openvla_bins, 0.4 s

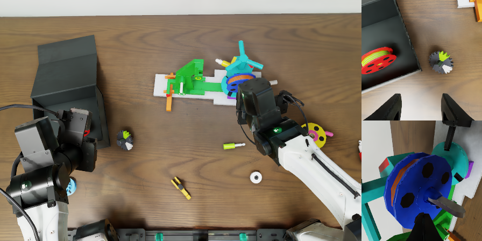R 170 -79 817, -5 -50 86, 3 86 51, 0. L -226 51 732, 10 -26 96, 99 15 -6, 34. Camera 915, -2 -33 -94

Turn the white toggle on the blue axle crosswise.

128 133 137 127 127 127 0 128 128 128 128 128 128 95
